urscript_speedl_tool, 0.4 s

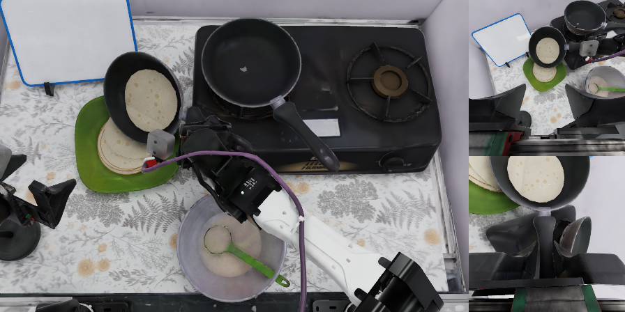R -31 697 253, -39 57 72, 18 -72 67, 29. L -287 556 123, 37 43 82, 91 0 -41, 92. Camera 852, 3 96 26, 100 -3 0

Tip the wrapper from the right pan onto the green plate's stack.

speedl(in_tool([0.009, -0.044, -0.004, -0.42, 0.04, -0.39]), a=5) # right
rq_move(255) # right
speedl(in_tool([0.000, 0.000, 0.000, 0.00, 0.00, 0.00]), a=5) # left
rq_move(0) # left
